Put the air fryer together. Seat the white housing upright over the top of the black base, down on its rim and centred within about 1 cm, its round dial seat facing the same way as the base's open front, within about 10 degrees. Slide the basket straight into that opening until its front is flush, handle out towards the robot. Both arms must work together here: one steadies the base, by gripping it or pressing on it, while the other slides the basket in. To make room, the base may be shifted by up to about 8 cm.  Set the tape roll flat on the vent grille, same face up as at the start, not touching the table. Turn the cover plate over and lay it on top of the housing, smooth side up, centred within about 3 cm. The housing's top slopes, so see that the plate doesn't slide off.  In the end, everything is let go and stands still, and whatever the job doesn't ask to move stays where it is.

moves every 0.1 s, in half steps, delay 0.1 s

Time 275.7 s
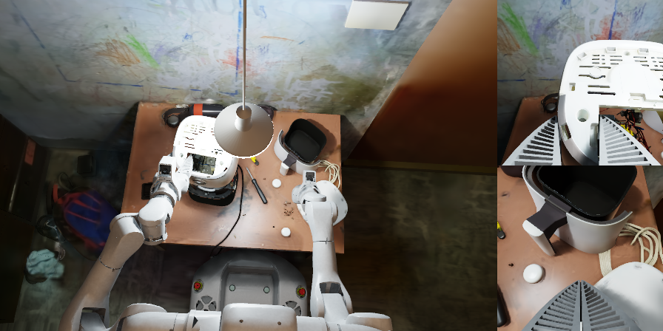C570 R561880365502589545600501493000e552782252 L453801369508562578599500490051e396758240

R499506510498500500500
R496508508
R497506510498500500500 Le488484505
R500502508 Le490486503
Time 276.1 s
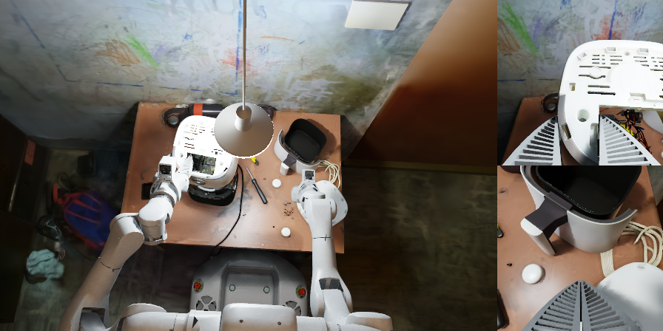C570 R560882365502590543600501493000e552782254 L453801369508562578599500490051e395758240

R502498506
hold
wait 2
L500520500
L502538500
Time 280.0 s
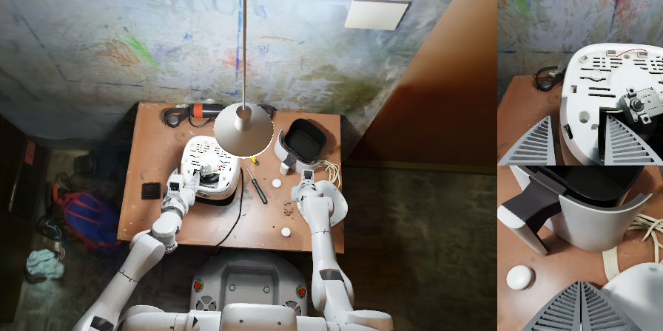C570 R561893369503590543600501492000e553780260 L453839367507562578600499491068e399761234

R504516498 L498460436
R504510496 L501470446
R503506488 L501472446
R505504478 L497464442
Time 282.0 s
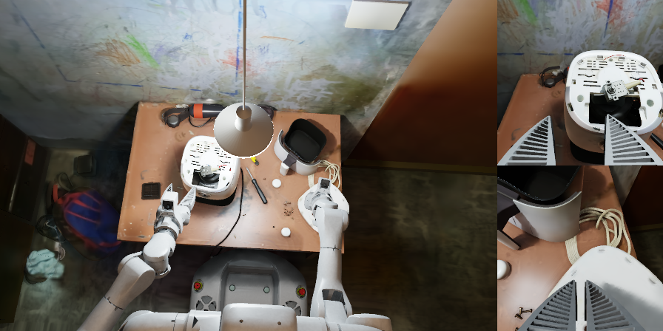C570 R575882357510590542597500477011e552783248 L452826350508563578600499491068e394752219

R558498507500528502511
R547496507500522500507
R541494512500522502511
R561494510500530500510e502492532
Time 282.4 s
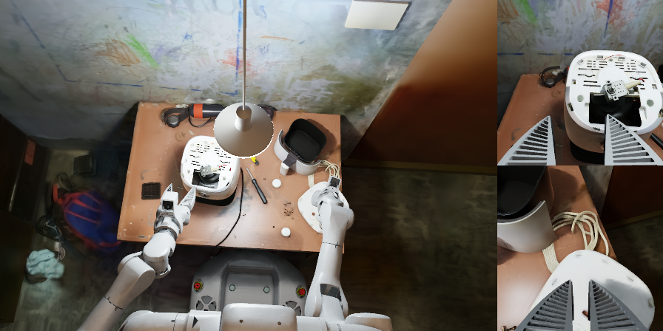C570 R585881358516590540592500462023e549781253 L452826350508563578600499491068e394752219

R545494511502524500506e507496522
R547494511502522500512
R556496507500524500511
R549494511502522500506
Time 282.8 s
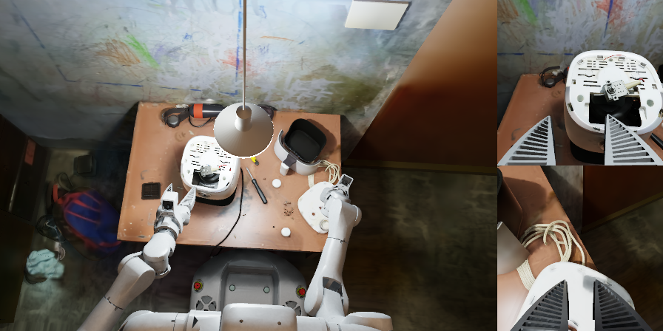C570 R596881359523590536584500446037e549780258 L452826350508563578600499491068e394752219

R523496511502512502500
R518498507502512502511
R522498505500512500511e515500509
R522496507500512500507e519502509
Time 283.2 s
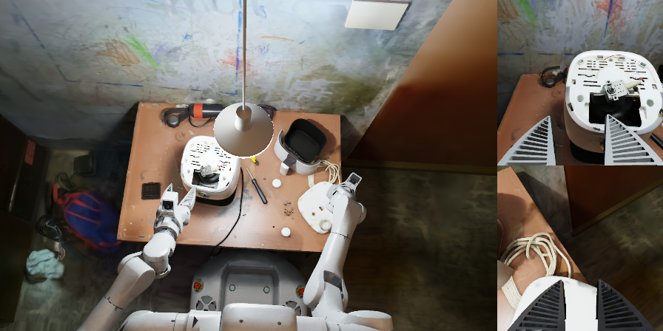C570 R602880360526590534578501438046e550778263 L452826350508563578600499491068e394752219

R528496504500510498500
R522498505502508498500
R516498503502506500500
R512500501500506500500
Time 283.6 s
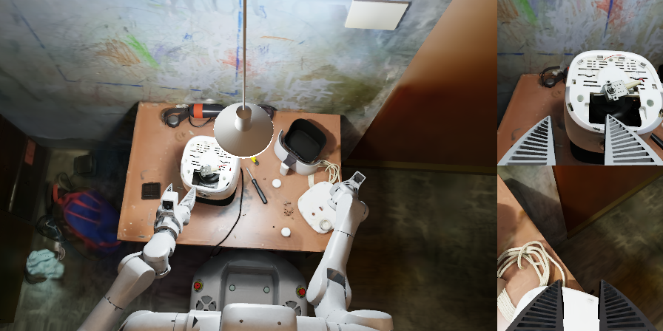C570 R606880361529590533574501433049e552778264 L452826350508563578600499491068e394752219

R512498501500506500500
R510498503500506500500e514502501
R510500503e518504499
R514500499
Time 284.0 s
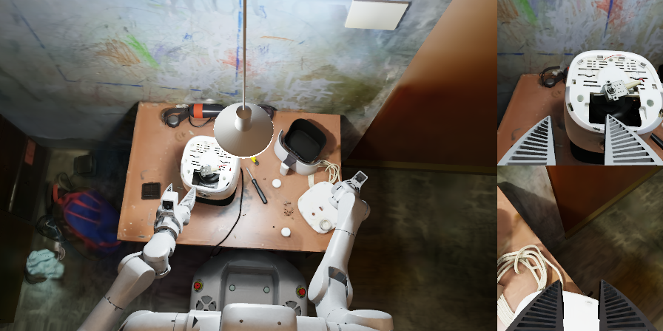C570 R608880362529590531571501430049e553778265 L452826350508563578600499491068e394752219

R506500500
hold
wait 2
R491502515
R482506529500496500500
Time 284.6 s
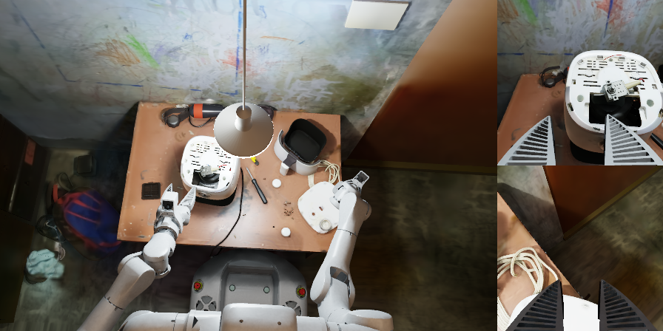C570 R609880362530590531571501430049e554778266 L452826350508563578600499491068e394752219

R471508550500492500500
R470510562502488500500
R479504547502492500500
R488512535500494498500
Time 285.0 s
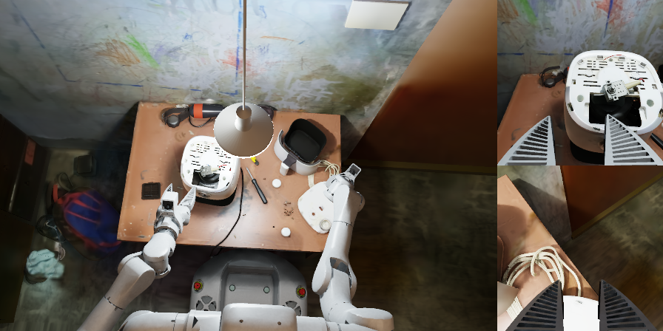C570 R602883370527591533575502434049e555775272 L452826350508563578600499491068e394752219

R486526537500494498500
R492538529
R503544518
R502540504
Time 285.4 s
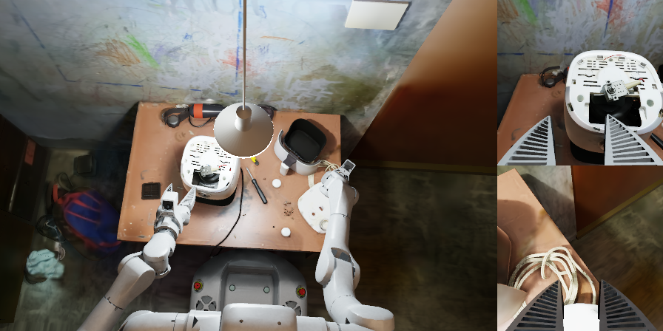C570 R600889375526591533577501436049e557772278 L452826350508563578600499491068e394752219

R500530500500496498500
R492516492500494498500
R489504485502492498500
R480502473500488500500e495532446
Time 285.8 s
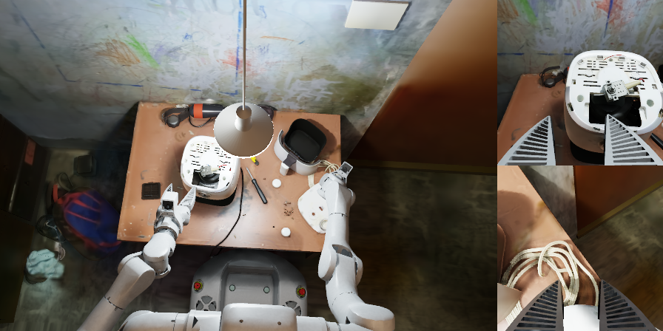C570 R599894375526590535578501437049e558772279 L452826350508563578600499491068e394752219

R472508460498484500500
R475508453498482500500
R471510452498482500500
R482510465498488500500
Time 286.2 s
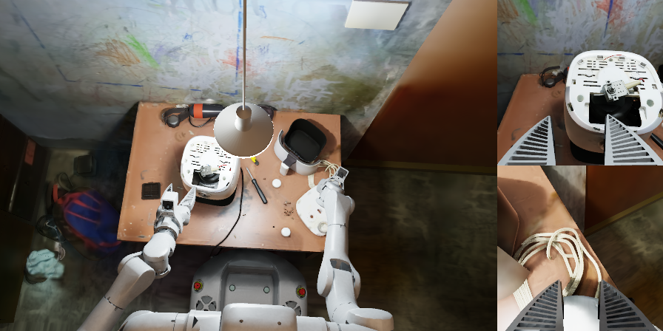C570 R594893370523590538584501446049e558777269 L452826350508563578600499491068e394752219

R484508467498490500500
R484504469498490500500
R482506467498490500500
R489506477498492500500
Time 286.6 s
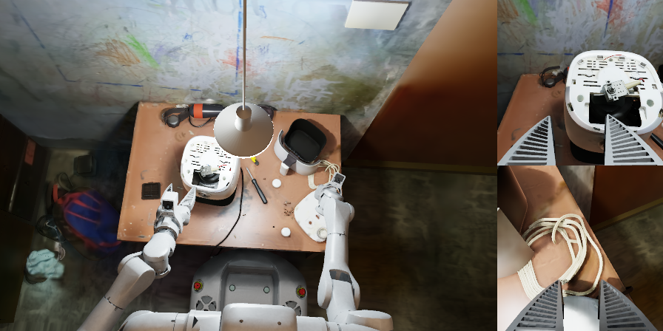C570 R591893365520590539588501452049e557780261 L452826350508563578600499491068e394752219

R491506479498494500500
R491506481498494500500
R491506481
R493504480498496500500
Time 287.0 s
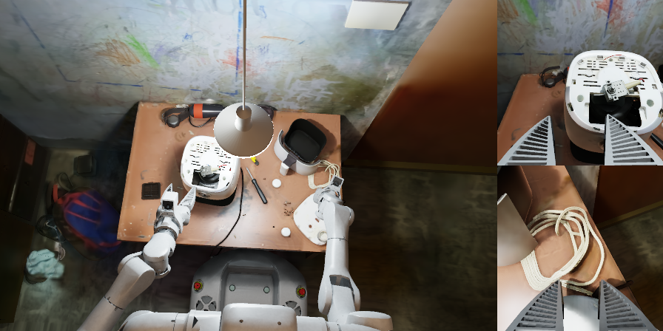C570 R589894363519590540589501455049e558782258 L452826350508563578600499491068e394752219

R491504481498494500500
R491506483498494500500
R493506482
R495504486
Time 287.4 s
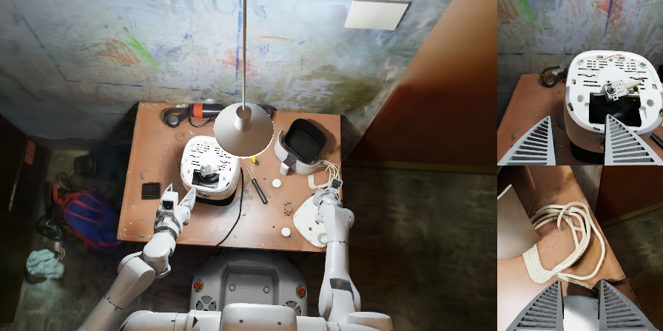C570 R588894361518590540590501457049e558782255 L452826350508563578600499491068e394752219

R495504490
R496504492
R496504494
R496504494
R496504494
R498502494
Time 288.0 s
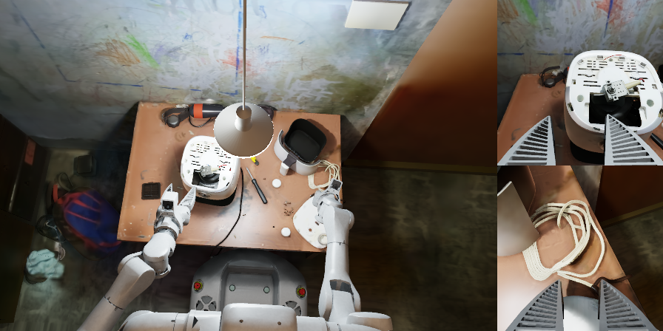C570 R588894360518590540591501458049e558783255 L452826350508563578600499491068e394752219

R498502496
hold
hold
hold
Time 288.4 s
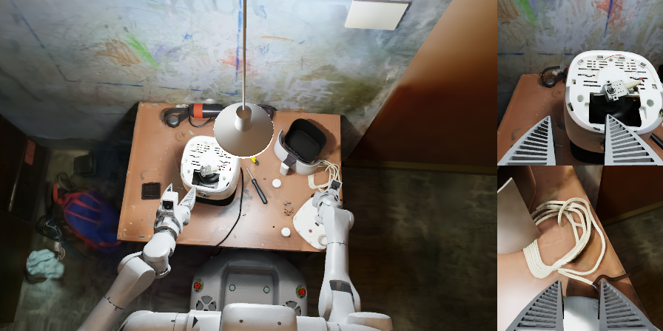C570 R588894359518590539591501458049e558783254 L452826350508563578600499491068e394752219

hold
R496500494500492500500
R491500490500484500500
R491500481500476500500
R488500475500470498500
